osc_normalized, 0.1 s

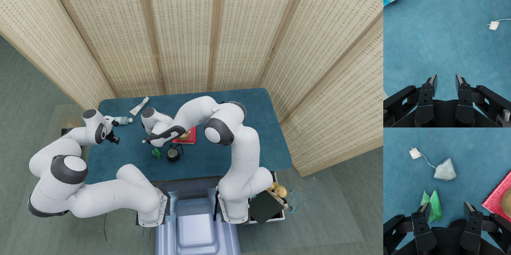R 357 220 98, -1 3 -100, 53 -85 -3, 56. L 351 501 126, 0 0 -100, -38 -92 0, 32. Camera -190 -9 1214, 50 0 -87, -4 -100 -2

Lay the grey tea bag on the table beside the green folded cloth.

[0.043, 0.037, -0.030, -0.007, -0.005, 0.091, -0.57, 0.000, 0.000, 0.000, 0.000, 0.000, 0.000, 0.24]
